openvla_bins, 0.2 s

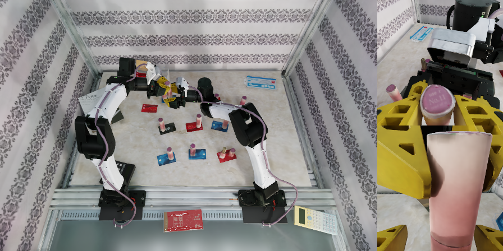R -99 -140 959, -100 -6 4, 7 -88 48, 58. L -93 -173 910, 92 -2 38, 22 85 -49, 24. Camera 957, -2 -50 -87

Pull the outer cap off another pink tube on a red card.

128 127 128 128 128 128 159 128 128 129 128 127 128 0
